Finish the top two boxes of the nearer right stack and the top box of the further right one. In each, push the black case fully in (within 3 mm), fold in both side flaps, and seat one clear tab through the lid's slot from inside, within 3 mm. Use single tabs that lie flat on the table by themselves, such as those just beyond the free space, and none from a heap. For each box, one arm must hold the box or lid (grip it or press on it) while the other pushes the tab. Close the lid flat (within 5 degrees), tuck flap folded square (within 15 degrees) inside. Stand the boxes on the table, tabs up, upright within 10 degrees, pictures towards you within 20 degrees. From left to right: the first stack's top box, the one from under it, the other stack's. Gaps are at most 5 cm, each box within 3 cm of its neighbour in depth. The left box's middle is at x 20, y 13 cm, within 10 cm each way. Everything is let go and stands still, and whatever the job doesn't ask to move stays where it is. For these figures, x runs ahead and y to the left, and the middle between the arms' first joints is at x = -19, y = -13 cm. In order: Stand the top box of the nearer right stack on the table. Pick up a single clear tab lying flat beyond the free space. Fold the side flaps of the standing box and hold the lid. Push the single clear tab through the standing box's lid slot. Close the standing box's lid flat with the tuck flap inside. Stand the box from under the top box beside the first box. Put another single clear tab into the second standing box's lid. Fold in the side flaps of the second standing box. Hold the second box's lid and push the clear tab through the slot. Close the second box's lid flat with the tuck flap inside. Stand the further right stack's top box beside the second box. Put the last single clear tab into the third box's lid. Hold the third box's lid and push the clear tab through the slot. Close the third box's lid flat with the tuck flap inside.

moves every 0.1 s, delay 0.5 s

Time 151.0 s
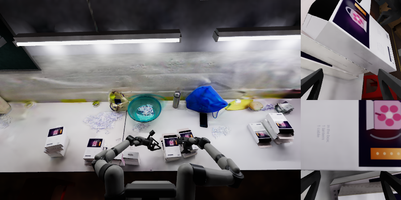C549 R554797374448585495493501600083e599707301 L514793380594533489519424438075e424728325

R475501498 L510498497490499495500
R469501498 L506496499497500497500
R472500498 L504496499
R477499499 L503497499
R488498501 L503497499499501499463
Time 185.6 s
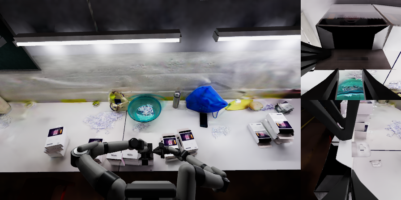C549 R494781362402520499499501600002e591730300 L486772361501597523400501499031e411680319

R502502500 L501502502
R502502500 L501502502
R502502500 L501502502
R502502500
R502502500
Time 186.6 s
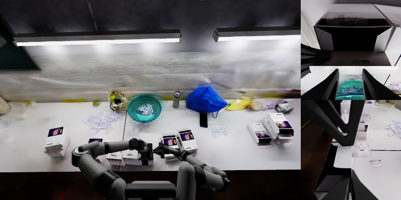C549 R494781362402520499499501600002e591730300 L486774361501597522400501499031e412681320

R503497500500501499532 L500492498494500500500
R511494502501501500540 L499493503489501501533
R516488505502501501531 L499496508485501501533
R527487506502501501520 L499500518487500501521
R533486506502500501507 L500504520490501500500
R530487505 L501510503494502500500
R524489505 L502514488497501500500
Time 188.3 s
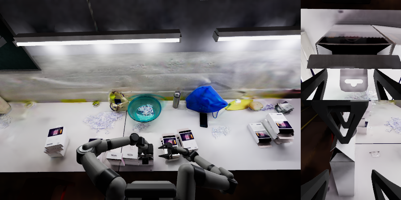C549 R509779361402521498499503600059e597722297 L487779356501600500400501499063e414686324

L500507499
L500502499
hold
hold
hold
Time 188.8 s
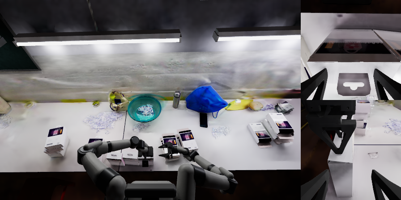C549 R509778361402521499499502600059e597722297 L486785355501600501400501499063e414688324

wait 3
R511493500500500499531 L500490497500501500527
R520485500500500500531 L500478496500500500527
R527481500501500499518 L501460493499501500517
R526480501 L498450495
R515488499 L497454497
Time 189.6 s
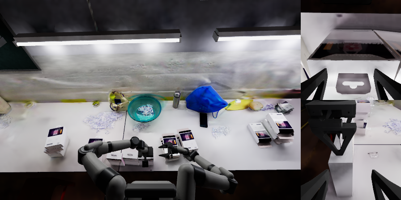C549 R509778361402521499499502600059e597721296 L486786355501600501400501499063e414688323

R505495499 L497465495
R497498498 L497482494
R497498498 L498493495
R497499499 L499497497
R497499499 L499498496
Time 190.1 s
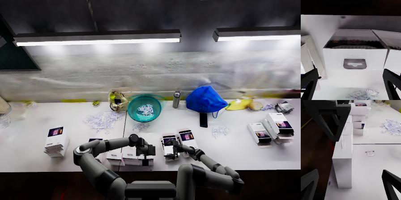C549 R520771362403522501501501600089e600714295 L487769354502600501400502499089e413681321

R498500499 L499498496
R498500499 L500498496
L500498497
hold
hold
hold
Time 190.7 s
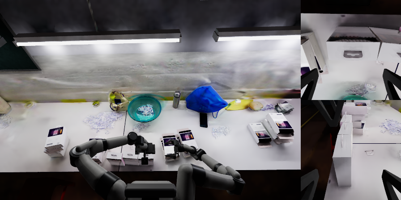C549 R520771362402522500501501600089e601712295 L487765353502600500400502499089e412677318

hold
hold
hold
hold
hold
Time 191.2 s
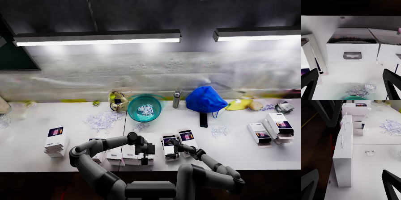C549 R519771362402522500500501600089e601713295 L487765352502600500400502499089e412677318

hold
hold
hold
hold
hold
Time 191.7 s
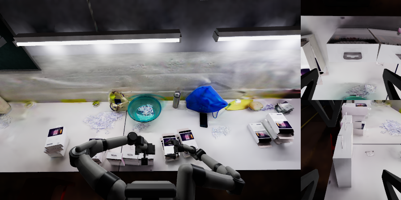C549 R519771362402522500500501600089e601713295 L487765352502600500400502500089e412677318

hold
hold
hold
hold
hold
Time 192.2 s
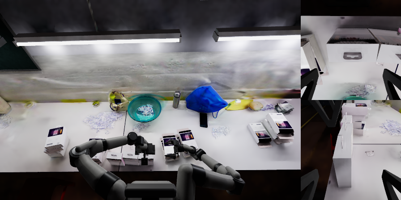C549 R519771362402522500500501600089e601713295 L487765352501600500400501500089e412677318

done
